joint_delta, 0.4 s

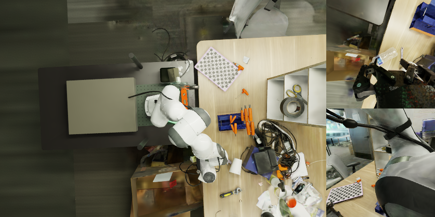R joints -25 15 -29 -141 30 151 -9, 276 -383 169, 7 7 -100, 94 33 9, 80. Camera 44 -2 1996, -4 -1 -100, 100 -1 -4

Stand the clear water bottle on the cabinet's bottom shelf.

R465630510600599493624500
